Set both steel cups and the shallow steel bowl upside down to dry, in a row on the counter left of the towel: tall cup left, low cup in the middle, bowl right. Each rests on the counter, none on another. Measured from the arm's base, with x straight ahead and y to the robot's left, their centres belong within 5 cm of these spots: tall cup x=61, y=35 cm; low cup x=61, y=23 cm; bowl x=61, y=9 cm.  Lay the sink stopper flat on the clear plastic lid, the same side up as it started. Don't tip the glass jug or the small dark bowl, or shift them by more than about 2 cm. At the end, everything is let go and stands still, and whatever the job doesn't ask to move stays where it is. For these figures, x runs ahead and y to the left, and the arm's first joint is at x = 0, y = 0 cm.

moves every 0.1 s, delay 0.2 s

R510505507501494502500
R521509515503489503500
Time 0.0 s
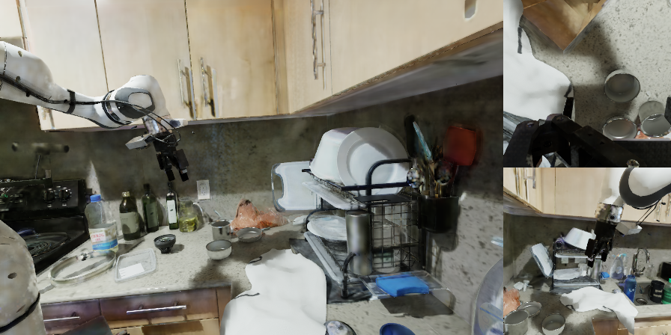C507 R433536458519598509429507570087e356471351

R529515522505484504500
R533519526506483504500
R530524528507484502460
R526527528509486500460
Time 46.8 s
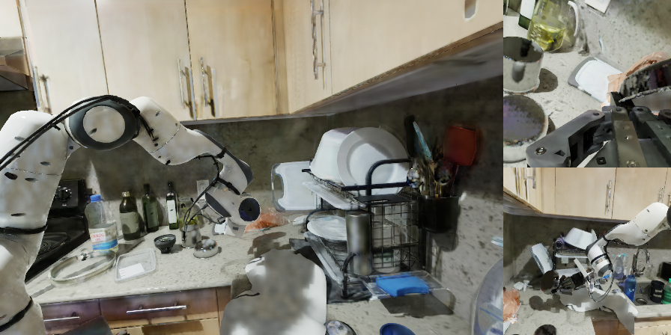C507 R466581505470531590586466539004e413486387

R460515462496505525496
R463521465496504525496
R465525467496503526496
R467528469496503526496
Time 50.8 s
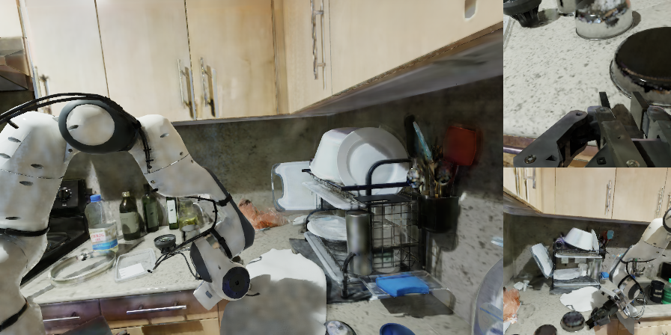C507 R453619458467542584594521527028e420488379

R495500489495499497500
R494500491495499497500
R494501492495499497500
R494501493495499497500
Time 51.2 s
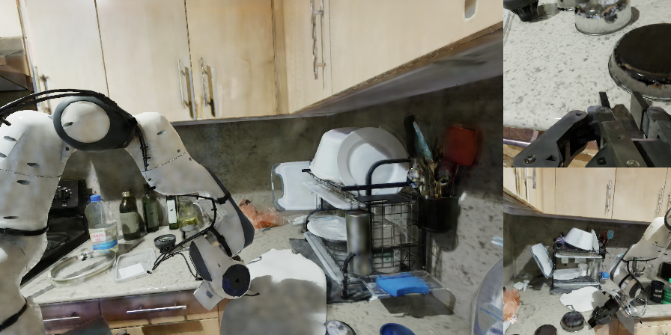C507 R454619456467544584594520527028e419487379

R494500493496499497500
R495499495497499498500
R496498496
R498499497
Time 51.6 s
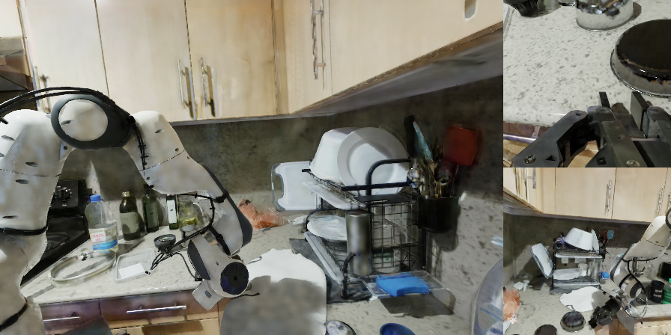C507 R453620455467547582594519527028e418486379

hold
hold
R501502501
R501502501
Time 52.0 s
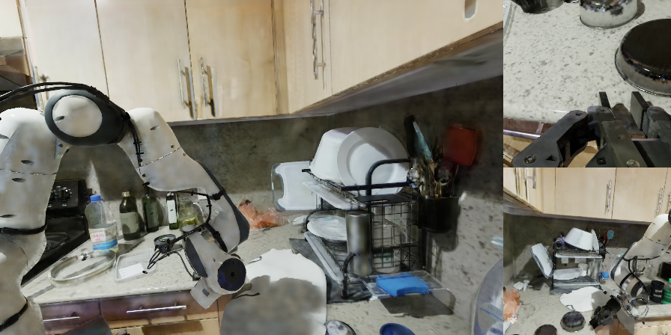C507 R452619454468548581595518527028e416485378

R501502501
R501502501
R501502501
R501502501
R501502501
R503488498
R504474495
R513467489498505499500
R520462483498510498500
R526465476496515497500
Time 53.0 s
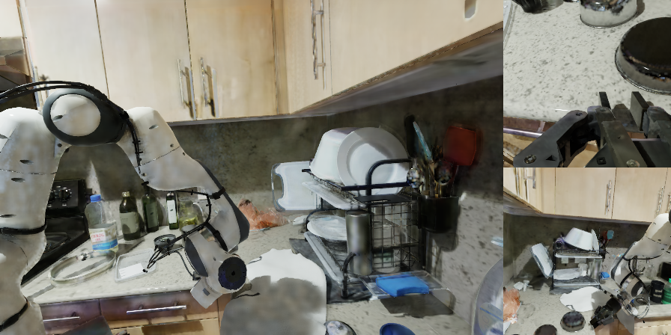C507 R453618453468549581595519526028e415484378

R528471471494519496500
R530476469493522496500
R530478470493523496500
R530480470494523497500
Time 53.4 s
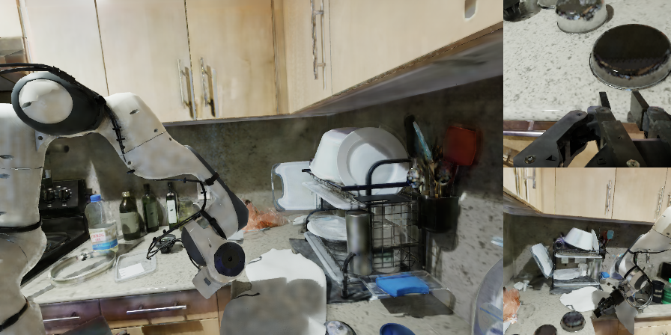C507 R462610447480554582598517513028e408479374

R531481469494523498500
R532484469494523498512
R533486468493523499512
R533489469493523500511
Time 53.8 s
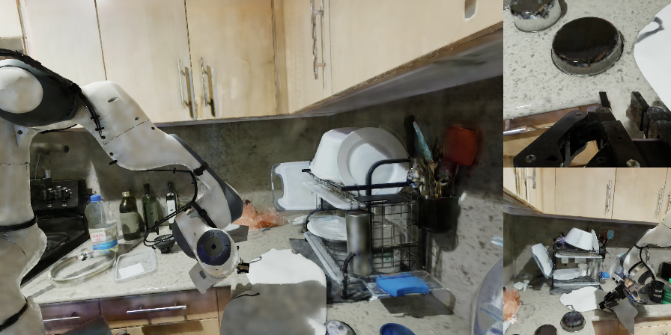C507 R473606439499561579598515490028e401475371

R533491469493523501500
R533493469494523501500
R535494470494523501500
R537495471494523502500
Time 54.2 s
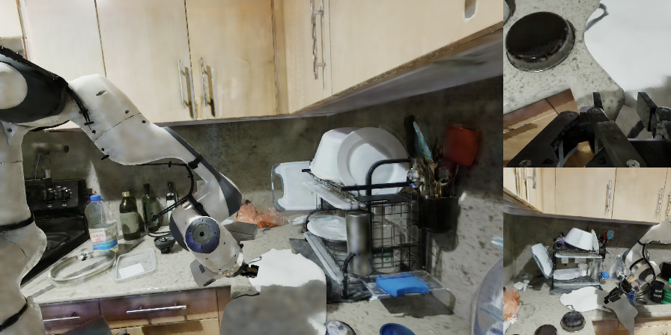C507 R484605429516569571593513466040e397474370

R539495471494522502500
R540496472494522502500
R540498472493522502500
R541501473493522502500
